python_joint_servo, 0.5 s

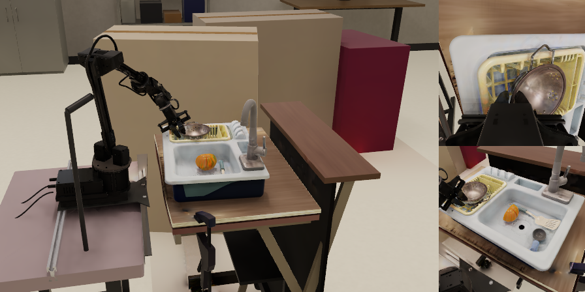R joints 51 -11 44 -31 46 -13, 212 151 92, 45 -7 -89, 89 -11 45, 7. Camera 29 -1182 641, 21 89 -41, 97 -22 0
arm.servo_j([0.885, -0.190, 0.764, -0.536, 0.795, -0.231])
arm.gripper.move(0.007)

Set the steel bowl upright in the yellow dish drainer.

arm.servo_j([0.889, -0.191, 0.765, -0.536, 0.798, -0.229])
arm.gripper.move(0.022)
